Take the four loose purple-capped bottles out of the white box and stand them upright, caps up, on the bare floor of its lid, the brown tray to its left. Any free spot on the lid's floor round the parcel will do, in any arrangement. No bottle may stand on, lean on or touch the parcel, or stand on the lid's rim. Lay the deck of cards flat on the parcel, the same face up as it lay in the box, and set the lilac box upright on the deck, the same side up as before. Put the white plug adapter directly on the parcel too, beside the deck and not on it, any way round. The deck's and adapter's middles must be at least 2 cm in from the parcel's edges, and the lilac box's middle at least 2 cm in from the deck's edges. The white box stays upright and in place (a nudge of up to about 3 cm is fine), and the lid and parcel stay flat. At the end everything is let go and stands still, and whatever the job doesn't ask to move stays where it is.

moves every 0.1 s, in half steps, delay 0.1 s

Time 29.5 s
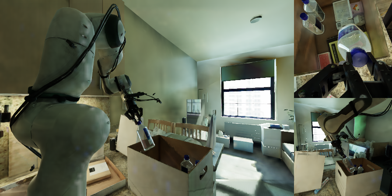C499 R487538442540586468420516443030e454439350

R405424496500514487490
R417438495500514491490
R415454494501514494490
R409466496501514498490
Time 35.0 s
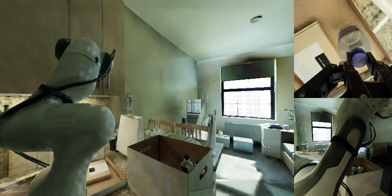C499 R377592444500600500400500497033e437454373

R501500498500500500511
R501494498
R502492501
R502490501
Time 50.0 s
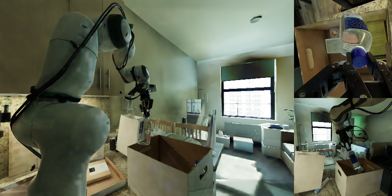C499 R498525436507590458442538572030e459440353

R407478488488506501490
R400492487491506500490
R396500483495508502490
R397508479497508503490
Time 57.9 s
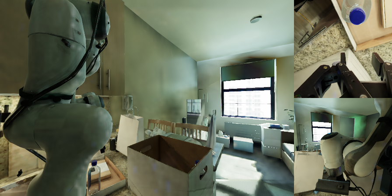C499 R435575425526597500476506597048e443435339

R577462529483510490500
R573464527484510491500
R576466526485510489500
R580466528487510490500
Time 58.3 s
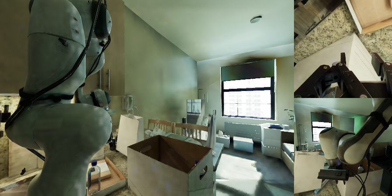C499 R449568429531595493481514597048e445435339

R578470527487510490500
R585472526488510488500
R589474526491508487500
R588478525490508489500
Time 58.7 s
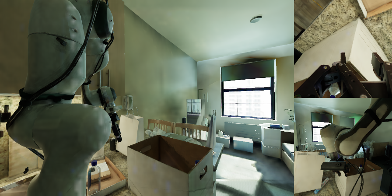C499 R460562431535593488487518598048e446435340

R592482520492508490500
R595486519492508488500
R592488516492506488500
R595494513494506489500
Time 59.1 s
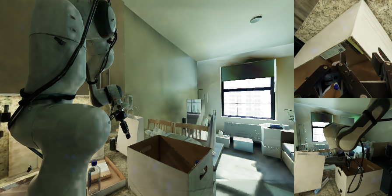C499 R474558432539591485492519598048e448435340

R596498511496506489500
R594500510496506489500
R597506509498506490500
R599514510500504491500
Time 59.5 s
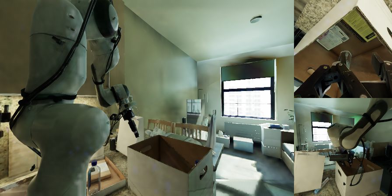C499 R487556432543589484496520598048e451435341

R595518513499504493500
R596524511501504494500
R597528509502502492500
R595528509503502493500
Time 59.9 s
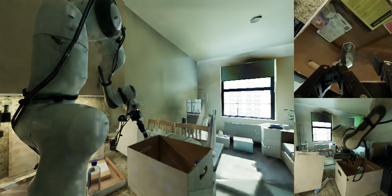C499 R501557430546587483499519598048e454436342

R596532507503502493500
R596534502505504494500
R592534501505504494500
R595536500505504494500
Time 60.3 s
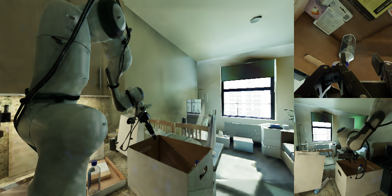C499 R515559429548586485501517599048e457436344

R596536498508504493500
R591536498508504493500
R592536496510504493500
R595538495510504493500
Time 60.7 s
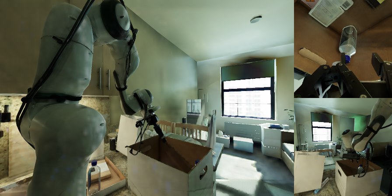C499 R528562427550586488502513599048e461437345

R591536493509504495500
R594538492509504495500
R597538494509506495500
R596536498509506495500
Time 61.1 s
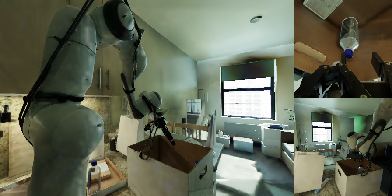C499 R541565424551586491503508600048e466439346

R597540499509504495500
R597546500509504495500
R592548501509504495500
R571542504506504496500
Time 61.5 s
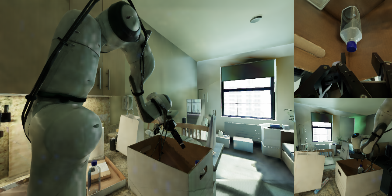C499 R554568421552586495504503600048e471441347

R558546509503504497500
R548546511
R544546514
R541544512
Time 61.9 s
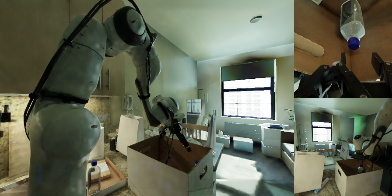C499 R561572420552586496505501600048e475443350

R540542509502502496500
R535538510
R533536509
R532534508
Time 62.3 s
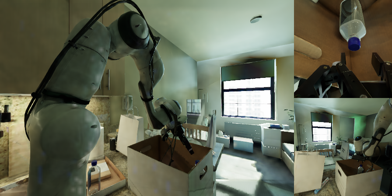C499 R564575420552586497505501600048e478445352

R532534508
R529532509
R524530509
R520526509
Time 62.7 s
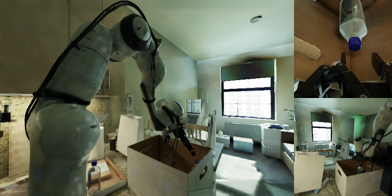C499 R566577420552586497505501600048e480446353

R518522508
R516520508
R516520508
R515520507
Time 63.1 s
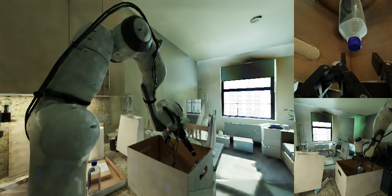C499 R567577420552585497505501600048e480447353

R510516507
R506508505
R501502503
R499496502
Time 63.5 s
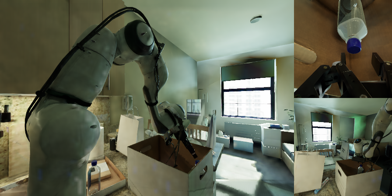C499 R569580421553585497506501600048e482449355

R496494500
R496494498
R495496497
R497496497
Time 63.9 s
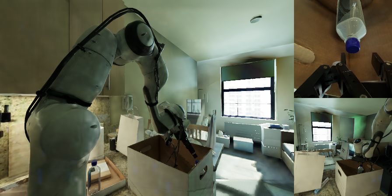C499 R569580421553585497505500600048e482449356

R497496497
R497496497
R497496497
R497496497
R497496497
R495496496
R495498496
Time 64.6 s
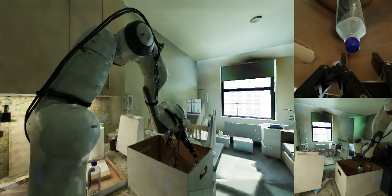C499 R569580421553585497505500600048e482449356

R495500496
R495500496
R497500497
hold
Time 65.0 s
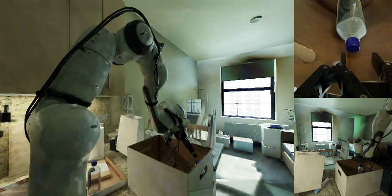C499 R569580421553585497505500600048e482449355

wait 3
R506516496
R514530493
R525550494
R537568497
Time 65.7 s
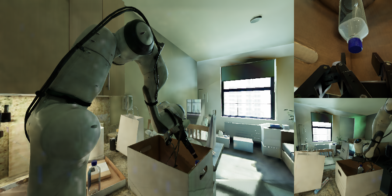C499 R569581419553585496506501600048e482449356

R537568506
R537560515
R530542520
R525528522
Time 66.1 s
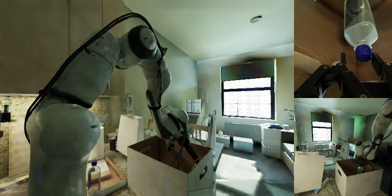C499 R572587417552585495507502600048e485452358

R518522519
R516520518
R515516516
R515516516
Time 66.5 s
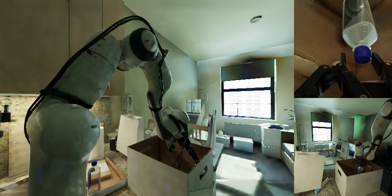C499 R573588418552585495507502600048e486454359

R514514513505498498460
R509512509503500499460
R506508505503500499460
R501502503500500500466
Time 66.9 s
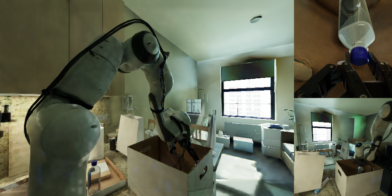C499 R574590419553585497506500600032e488455360

R497500501500500500470
R496500498500500500470
R496500498500500500470
R496500498
R496500498
R496500498
R496500498
R493486497
R488470497
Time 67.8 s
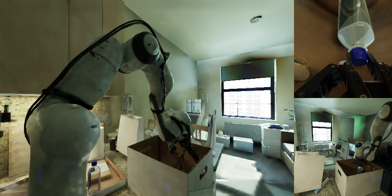C499 R575590420553584497506500600030e488455360

R477450498497498503490
R465430499494496504490
R446408504486492507490
R430392503479490508490
R409382507473484512490
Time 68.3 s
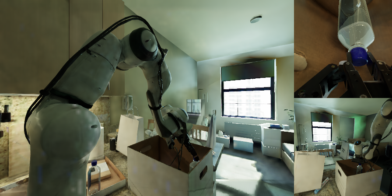C499 R572584423552585497503501600030e484452358

R395378509469480514490
R380378511466476517490
R375380513465474519490
R372384514464474521490
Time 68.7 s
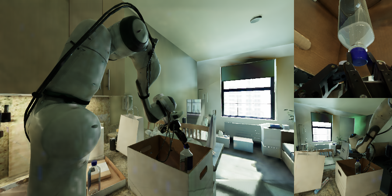C499 R558568429548587491494513599030e476445353

R372388516464472521490
R377392518466472522490
R382396523468472523490
R385402524470472522490
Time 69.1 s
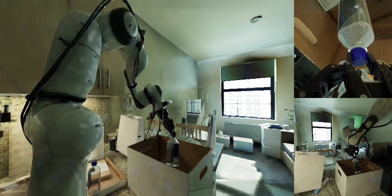C499 R540553434542589483480527594030e467440349

R386406527472472522490
R384410528474470523490
R381412529474470523490
R389422526479472521490
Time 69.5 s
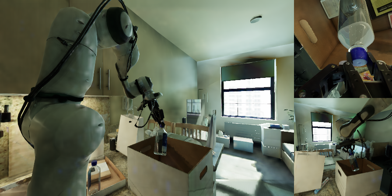C499 R523540440538590478465536586030e461439348

R397432523482476520490
R407442516485478519490
R409448515487478518490
R408452517489478519490
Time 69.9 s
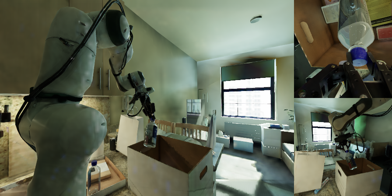C499 R510532445536590476455539580030e459439349

R407454516489478519490
R402458517492478518490
R401460518493478519490
R402464517494478517490
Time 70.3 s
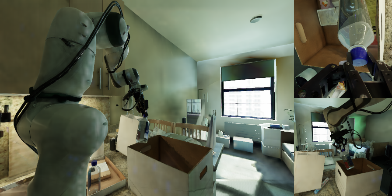C499 R496527450533592477444538574030e456439350

R400468516496478518490
R400472516497478516490
R401474514497478516490
R399478513500478515490
